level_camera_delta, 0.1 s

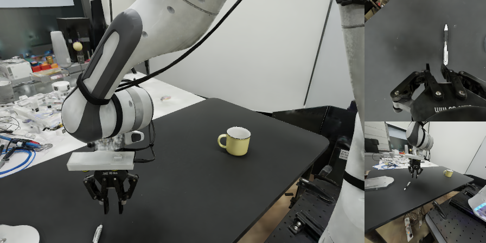R -178 490 442, 1 96 -29, -100 0 -4, 34. Camera 559, 0 47 88, 100 0 0

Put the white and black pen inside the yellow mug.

R474515485495501500501
